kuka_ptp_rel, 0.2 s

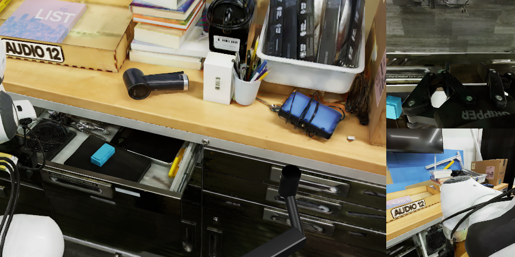R joints 25 -1 8 -156 -7 159 39, 342 230 250, 4 1 -100, -2 100 1, 56. Camera -283 -451 1204, 67 22 -70, 31 -95 0

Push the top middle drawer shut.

PTP_REL {A1 -0.51, A2 1.00, A3 -0.23, A4 1.34, A5 -1.17, A6 0.14, A7 0.15}
GRIP(55.2)
